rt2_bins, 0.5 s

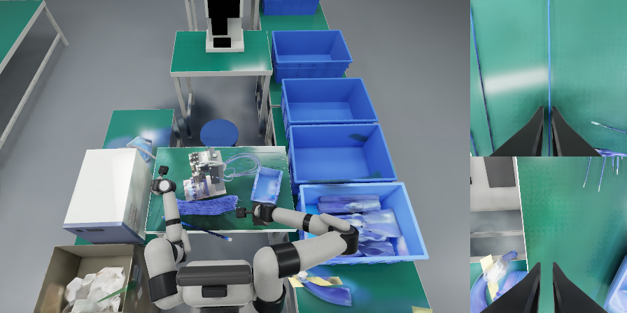R 308 -164 82, 5 8 -100, 100 -4 5, 11. L 505 306 13, 32 -7 -95, -19 -98 1, 7. Camera -90 -46 1288, 53 -2 -85, -3 -100 0

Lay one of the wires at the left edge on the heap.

0 128 128 128 128 128 128 221 128 128 132 128 128 128 255
